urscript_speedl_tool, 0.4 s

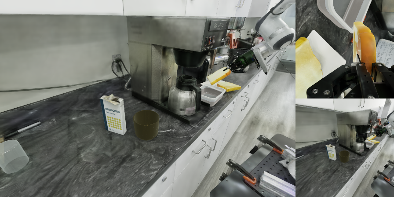R 490 288 869, -76 64 16, -63 -77 7, 12. Camera 438, -1 48 88, 100 1 0

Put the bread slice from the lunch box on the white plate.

speedl(in_tool([-0.066, -0.045, -0.026, -0.08, -0.52, 0.43]), a=5)
rq_move(255)
